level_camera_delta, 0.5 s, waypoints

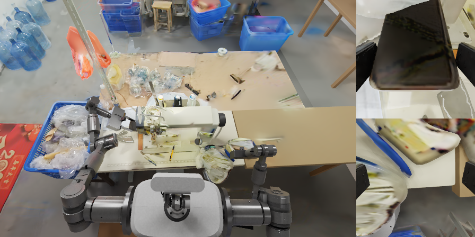R 434 1237 469, -2 97 25, 100 2 0, 94. L -332 1204 700, 78 62 -8, -9 -1 -100, 78. Camera 1316, 1 84 54, 100 -1 0

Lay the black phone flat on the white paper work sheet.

R500500500500500500500 L384539583505439513482
